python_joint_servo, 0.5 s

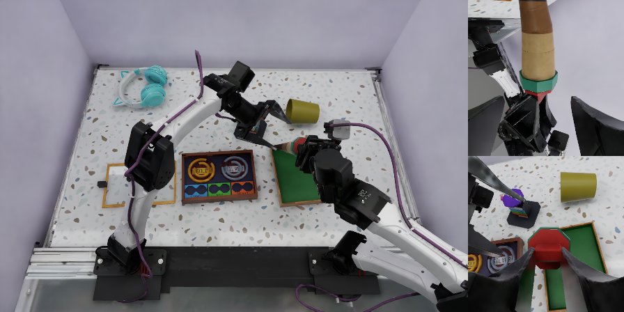R joints 46 44 40 -18 40 26, 255 -180 237, 95 6 -30, 0 -98 -19, 30. L joints -36 127 117 -56 52 -94, 308 -114 217, -26 -78 -56, 77 -52 36, 76. Camera -170 24 964, 48 -1 -88, 0 -100 1
right.servo_j([0.802, 0.773, 0.699, -0.319, 0.698, 0.461])
right.gripper.move(0.030)
left.servo_j([-0.635, 2.211, 2.049, -0.979, 0.904, -1.633])
left.gripper.move(0.076)

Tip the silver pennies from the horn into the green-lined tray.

right.gripper.move(0.000)
left.servo_j([-0.708, 2.284, 2.012, -0.793, 0.925, -1.722])
left.gripper.move(0.078)
